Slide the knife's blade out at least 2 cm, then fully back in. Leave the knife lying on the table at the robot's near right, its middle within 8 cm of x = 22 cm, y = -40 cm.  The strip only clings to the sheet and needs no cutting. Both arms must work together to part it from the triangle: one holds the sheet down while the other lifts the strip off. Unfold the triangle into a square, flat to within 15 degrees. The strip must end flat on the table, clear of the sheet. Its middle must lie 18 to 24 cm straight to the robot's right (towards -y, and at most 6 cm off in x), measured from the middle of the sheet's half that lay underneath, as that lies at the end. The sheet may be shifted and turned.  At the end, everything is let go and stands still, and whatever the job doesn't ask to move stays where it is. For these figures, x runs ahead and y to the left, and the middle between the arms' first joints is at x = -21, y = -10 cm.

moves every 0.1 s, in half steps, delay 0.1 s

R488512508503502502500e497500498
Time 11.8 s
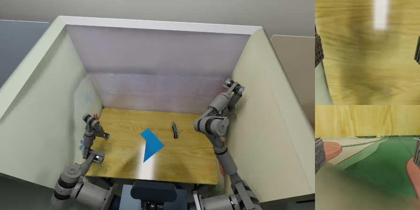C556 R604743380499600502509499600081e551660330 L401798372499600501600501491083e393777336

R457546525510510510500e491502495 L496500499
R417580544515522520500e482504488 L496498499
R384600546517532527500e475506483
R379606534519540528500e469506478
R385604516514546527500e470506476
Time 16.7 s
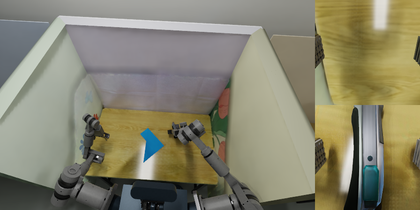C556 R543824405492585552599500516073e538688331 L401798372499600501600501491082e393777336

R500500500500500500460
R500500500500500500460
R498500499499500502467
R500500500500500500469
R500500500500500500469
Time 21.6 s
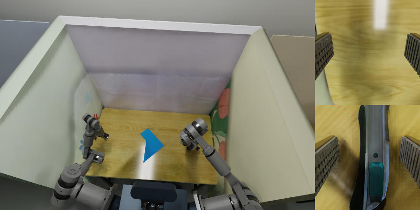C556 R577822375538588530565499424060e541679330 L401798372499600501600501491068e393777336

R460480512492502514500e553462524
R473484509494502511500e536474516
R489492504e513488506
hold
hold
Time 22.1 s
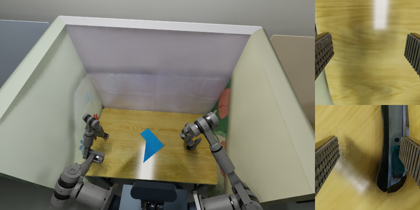C556 R571819377532591526564500423060e549673334 L401798372499600501600501491068e393777336

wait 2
R501508498e496506499
R500520497500498500500e489518501
R498522499e487520500
R501512498e493512499
hold
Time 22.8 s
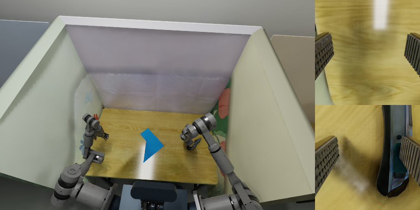C556 R571821377532591526565499424063e547675334 L401798372499600501600501491068e393777336

hold
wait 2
R509502507501500498500e496506499
R530504527505500494500e488518498
R533504529508502493500e486520499
R516502512e493510499
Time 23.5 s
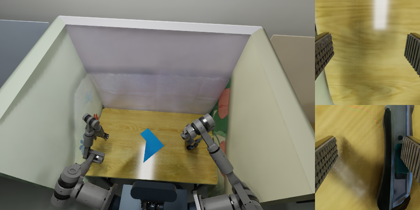C556 R576821381535589529565499424063e546677334 L401798372499600501600501491068e393777336

hold
R498504499
hold
hold
hold
R497502498
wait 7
R484504485496502505500e508494503
R454506461489502514500e522478507
R448504459489502517500e527476508
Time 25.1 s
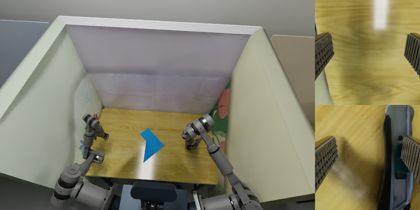C556 R573821379532591526566498425063e546677334 L401798372499600501600501491068e393777336

R474502482495502509500e512488504
R492502497
R490512490499506504500
R498504496
R500502497
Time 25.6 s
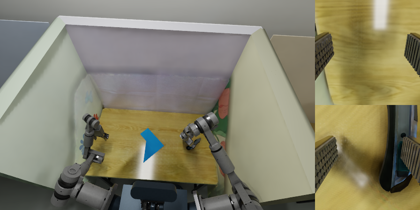C556 R569821377528593524566500425063e549674335 L401798372499600501600501491069e393777336

R498502499
R497504498
R500504497
R500502497
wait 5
R498490499e502490497
R498470499e505472491
R498464499e506468489
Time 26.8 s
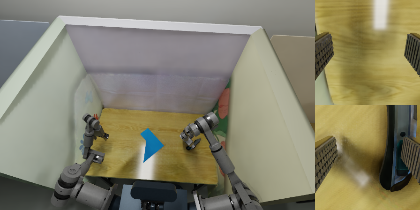C556 R568820375527593523565500424063e549673334 L401798372499600501600501491069e393777336

R499480502e502482494
R499496502
hold
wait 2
L513502503e507500501
L549508509e523500503
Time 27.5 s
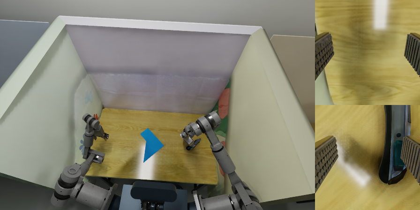C556 R568817376527593524565501424063e550669333 L401798373499600501600501491069e396777337

L595516512497502500500e545498505
L633524509e563498507
L664528500497504500500e580496505
L681528485498504503500e587492503
L689528469e591488501
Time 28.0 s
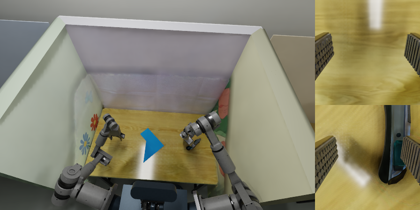C556 R568817376527593524565501424063e550670333 L439804374498600499600502491069e410776337

L676526456500504503500e588486496
L658524447502502504500e583484492
L629522447e570484489
L593516454502500504500e553488491
L554508471e532490495
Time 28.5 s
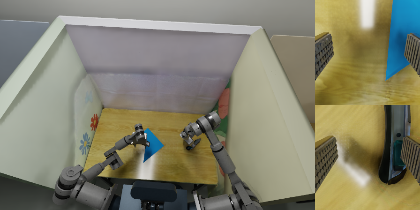C556 R568817376527593524565501424063e550670333 L478811360495600500600505491069e429773336

L519504489e512496497
hold
hold
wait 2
L500532500e490512490
L498592499e471536466
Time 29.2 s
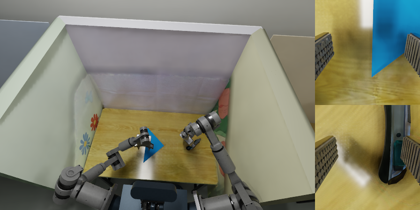C556 R568817376527593524565501424063e550670333 L481813360496600501600504491069e431773334

L494606495e467538461
L491554493e482520481
L495510496
hold
hold
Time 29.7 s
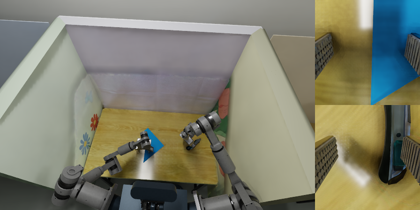C556 R568817376527593524565501424063e550669333 L480827359495600501599505491069e427778330

hold
L500502500e500500500
Le500500500
L500502500e500500500
Le500500500
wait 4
R493500499e500498500
R472500500498500506500e503498500
R444500499496500512500e503494500
R422498499493500518500e506494499
R399496499493500522500e507492501
R386490499493500525500e507492501
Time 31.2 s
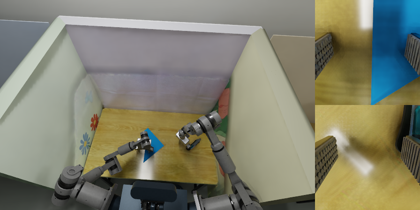C556 R552817374516597518564504423063e551668333 L480827359495600501599505491069e427778330

R378482500493498528500e508490499
R376476501493498531500e508490499
R382472500495498529500e506492499
R399470501496498525500e506492499
R425474501495496519500e506494499
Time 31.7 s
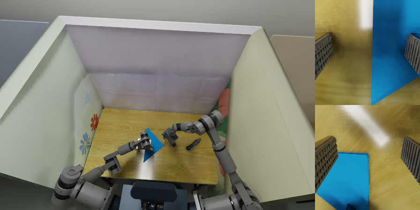C556 R519811374489599512564516425063e553666333 L480827359495600501599505491069e427778330

R456482501498498512500e503496500
R484494500e503498500
hold
hold
hold
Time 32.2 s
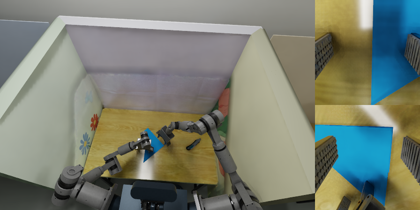C556 R513808374483598512563520425063e552667333 L480827359495600501599505491069e427778330

hold
R495510496e490508497
R482534488e471526495
R469560478e453548491
R467574471e446560488
R474570472e452556487
R486548479e468540489
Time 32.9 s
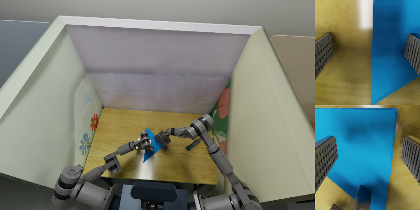C556 R507823369483598511563519425063e544675331 L480827359495600501599505491069e427778330

R496520489e487516494
R501504496
R499510504e496510502
R500504500
hold
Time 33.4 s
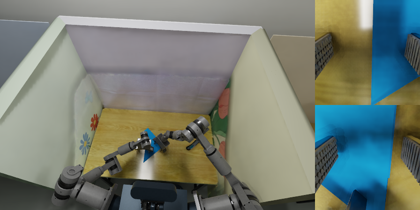C556 R506825368483598511563519425063e541679330 L480827359495600501599505491069e427778330

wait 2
R496502505e494504498
R489500514e488512493
R488500516e488512493
R493502512e492508497
hold
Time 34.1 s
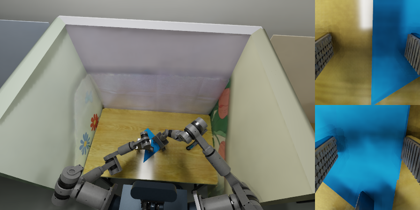C556 R505825370484598511563519425063e539680329 L480827359495600501599505491069e427778330

hold
hold
hold
R494478508500498503500e513484506
R480436522501496511500e540454517
R478424528502498514500e548448517
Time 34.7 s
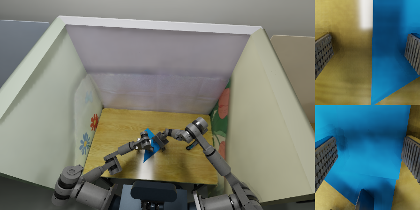C556 R503819372480597511564521426063e541678330 L480827359495600501599505491069e427778330

R489460517501500508500e527474508
R496490505
hold
hold
hold
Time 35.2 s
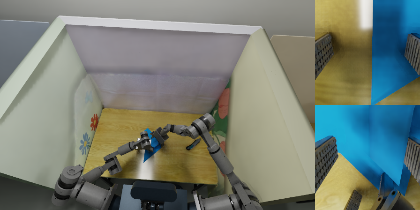C556 R501813375476596512563525427063e546673332 L480827359495600501599505491069e427778330

hold
hold
hold
R500500500500500500460
R500500500500500500460
R500500500500500500460
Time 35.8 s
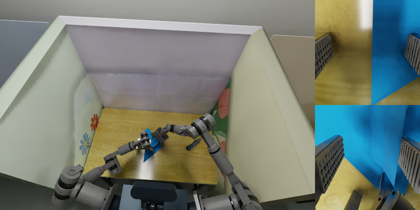C556 R501813375476596512563525427032e546673332 L480827359495600501599505491069e427778330

R500500500500500500468
R500500500500500500487
R500500500500500500495
hold
hold
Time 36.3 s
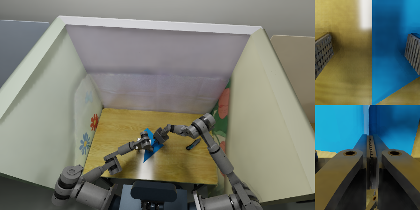C556 R501814374477597511564524427000e546672331 L480827359495600501599505491069e427778330

hold
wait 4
R495480506e493490489
R485434519e482464468
R480400525e479446453
R487414520e484456459
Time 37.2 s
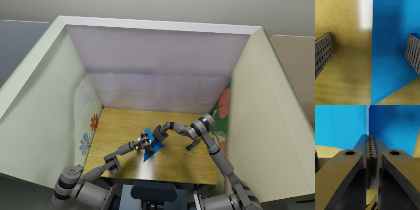C556 R499802376476597511562523425000e544669328 L480827359495600501599505491069e427778330

R492458514e492480481
R499492504
hold
hold
hold
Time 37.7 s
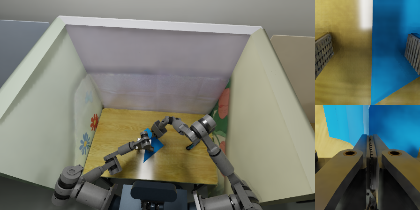C556 R497796378476596512562525426000e542664323 L480827359495600501599505491069e427778330

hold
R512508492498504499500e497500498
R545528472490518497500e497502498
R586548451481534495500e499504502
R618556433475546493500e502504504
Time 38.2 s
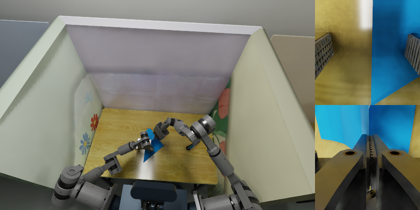C556 R507802373479597508552518416000e542664323 L480827359495600501599505491069e427778330

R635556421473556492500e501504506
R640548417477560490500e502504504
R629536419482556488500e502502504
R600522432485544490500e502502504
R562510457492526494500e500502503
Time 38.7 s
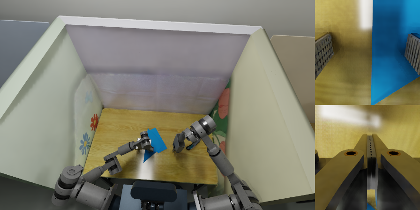C556 R542814351489599495504496400000e542665324 L480827359495600501599505491069e427778330

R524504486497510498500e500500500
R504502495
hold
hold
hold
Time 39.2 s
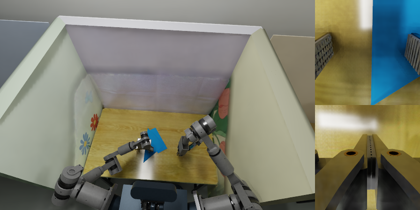C556 R544814350490599495499494400000e542666325 L480827359495600501599505491069e427778330

R500500500500500500540
R500500500501500498540
R500500500500500500540
R500500500500500500536
R500500500500500500523
R500498500500500500514
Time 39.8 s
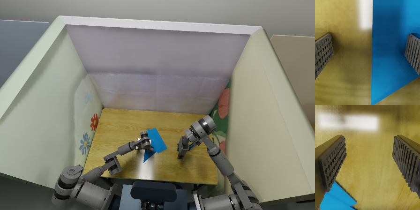C556 R544814349490599495499494400058e542666325 L480827359495600501599505491069e427778330

hold
hold
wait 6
R492504514504494501500e499504502
R473510553513480500500e493514502
R445514594522466502500e486528504
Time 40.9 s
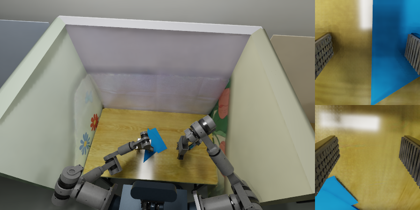C556 R542815355490599499506499400060e541668325 L480827359495600501599505491069e427778330

R417514620529454502500e481540505
R395512629534448502500e478546503
R380504622534448502500e478548503
R382498600532454502500e482544501
R398492577526462503500e486536502
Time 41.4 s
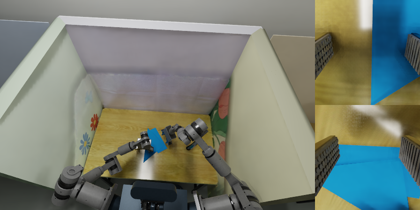C556 R513816388482596524550529418060e537677325 L480827359495600501599505491069e427778330

R436494541514478501500e492522501
R474498513504492501500e497508500
R496500502
hold
hold
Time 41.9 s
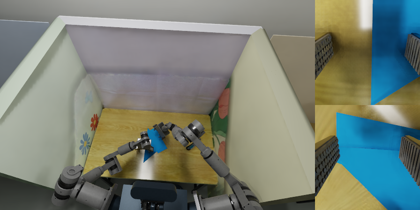C556 R505815393479594528556535425060e536682326 L480827359495600501599505491069e427778330

hold
R498518499e505512509
R500550497500498500500e513534523
R500556497e513538526
R501530496e507520513
R499516502e505512507
R500508500
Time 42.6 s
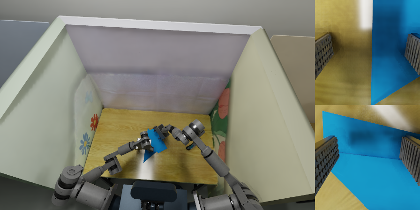C556 R505821393479594528558535427062e537686329 L480827359495600501599505491069e427778330

R505518497e502512507
R502506497
hold
hold
R523504493497506498500e500496500
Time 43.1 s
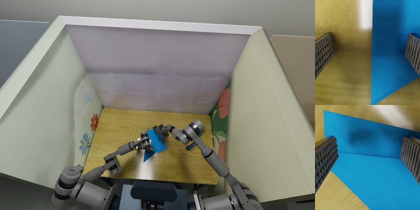C556 R504823394478594528557535426063e537686329 L480827359495600501599505491069e427778330

R566506481492518494500e499486494
R576504479492520494500e498484493
R537502489497510498500e500492497
R508502496
hold
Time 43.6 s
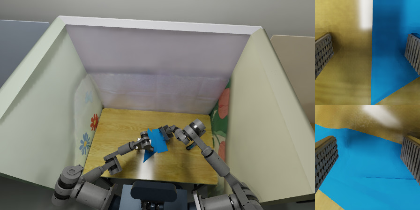C556 R515823391484595526548531418063e537684329 L480827359495600501599505491069e427778330

hold
hold
R493498499501504498500e497498495
R479490501504514501500e490494487
R466484504509520505500e487490484
R470488502508516503500e490492487
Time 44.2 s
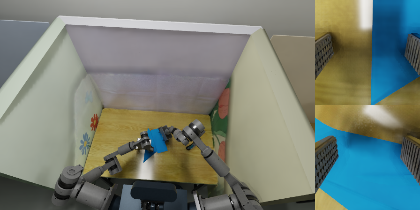C556 R512822391486594531541534415063e536683327 L480827359495600501599505491069e427778330

R487494500502506501500e497498495
hold
hold
hold
hold
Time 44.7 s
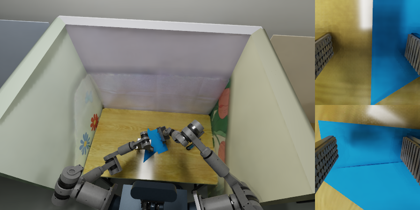C556 R511822390487594531538534414063e535683326 L480827359495600501599505491069e427778330

R500506500e505504507
R500516500e505512509
R498520499e502516507
R500510500e500508503
R500522503e501518508
R499504502
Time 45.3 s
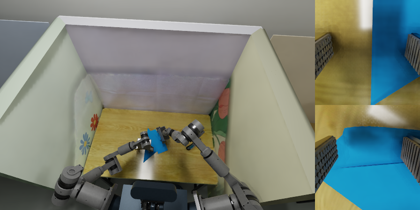C556 R510821391486594532539535415063e536683327 L480827359495600501599505491069e427778330

R508524499e501518508
R502508497
R514524496e502516507
R505510497
R518522497e502512507
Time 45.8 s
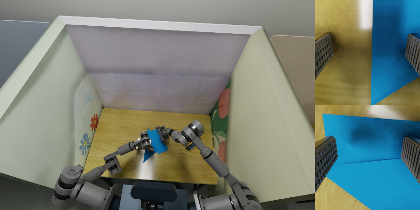C556 R509823391485594532537535414063e536683327 L480827359495600501599505491069e427778330

R504506498
R522524495e504514508
R507508498
R523522493e505510509
R505506497
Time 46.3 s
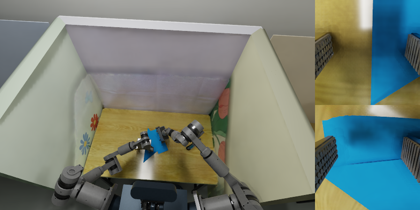C556 R508821391485593532537536414063e536684327 L480827359495600501599505491069e427778330

R526524493e507510511
R507508498
R525522494e508510512
R508508496
R504504498
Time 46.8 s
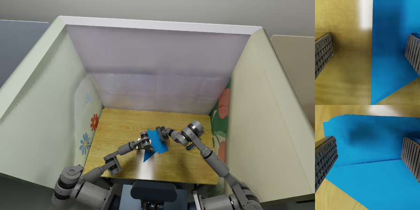C556 R508823391485593532536535414063e536684327 L480827359495600501599505491069e427778330

R503502500
R504502498
R504504498
R502504497
R504504498
R504502498
R504502498
R504504498
R502504497
R527504491497502498500e506494505
R576506476491510495500e511484506
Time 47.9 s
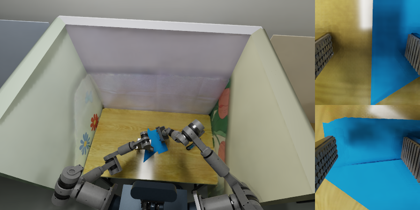C556 R510823391485594532534535413063e537683328 L480827359495600501599505491070e427778330

R584504472491512495500e509482502
R618522458487514490500e515486510
R536504493
R533518481497500495500e505504507
R508506493
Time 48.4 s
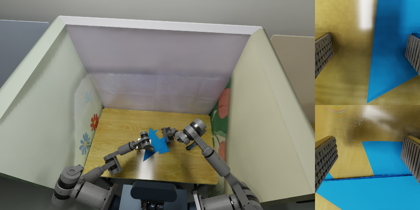C556 R521823388489595529530531410063e538681328 L481827360496600501600504491070e427778330

R502502497
R502502497
R502502497
R504502498
R501502498
R501504498
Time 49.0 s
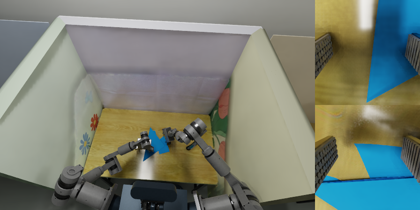C556 R521824388489595529530531410063e538681328 L481827360496600501600504491070e427778330

R504502498
R502502497
hold
hold
L493500502
L488500503
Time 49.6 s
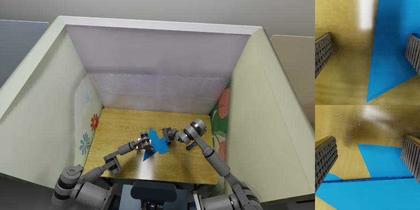C556 R521824388489595529530531410063e538681328 L480827360496600501599504491070e426778331

L485500503e470492525
L485500503e464486533
R502502497 L481500508
L485500506
L488500503
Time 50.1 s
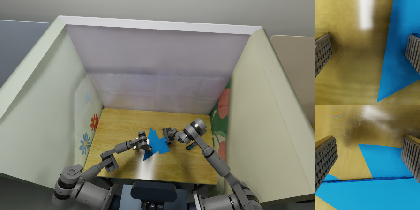C556 R521824388489595529530531410063e538681328 L477827360496600501599504490071e420776335

L493500502e476484527
L493500502e471480533
L485500509
L491500505
L492500504
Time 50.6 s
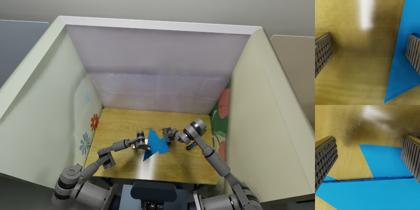C556 R521824388489595529530531410063e538681328 L475827360496600501599504490071e416774338

L493500502e481486521
L493500502e478482524
L489500507
L493500502
L493500502
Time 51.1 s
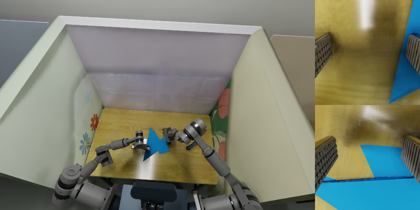C556 R521824388489595529530531410063e538681328 L473827361496600501599504490071e413772341

L493500502e487488513
L494500501e486486517
L493500505
L495500503
L494500501
